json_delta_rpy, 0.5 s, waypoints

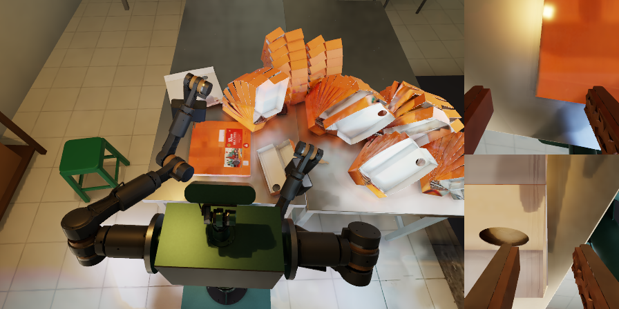R 337 -275 75, -7 25 -97, -96 -26 1, 23. L 551 188 243, -1 14 -99, 9 -99 -14, 40. Camera -153 -34 1195, 51 2 -86, 4 -100 0

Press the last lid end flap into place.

{"right": {"position": {"x": 2.0, "y": -5.6, "z": 24.4}, "rotation": {"roll": 0.1, "pitch": 0.2, "yaw": 0.1}, "grip": 0.70}, "left": {"position": {"x": -0.7, "y": -0.4, "z": -2.6}, "rotation": {"roll": 0.1, "pitch": 0.2, "yaw": 0.1}}}
